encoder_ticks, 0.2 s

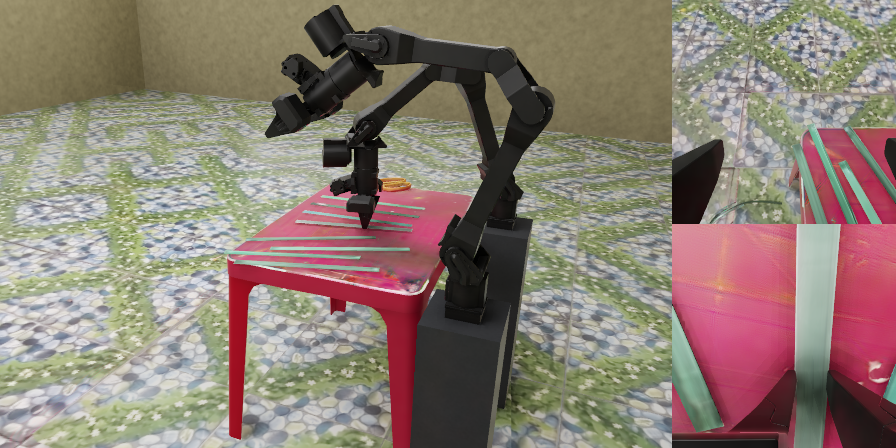R joints 28 112 72 -50 0 16, 302 -70 14, -1 0 -100, 20 -98 -1, 13. L joints 1 70 75 -43 0 -1, 356 231 305, 79 0 -61, 1 -100 1, 86. Camera -128 1111 518, 37 -85 -37, -92 -40 0
2363,3319,2864,1477,2044,2229,13,2054,2843,2906,1554,2052,2042,86

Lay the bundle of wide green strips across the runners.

2361,3303,2888,1439,2044,2228,0,2054,2843,2906,1554,2052,2042,86
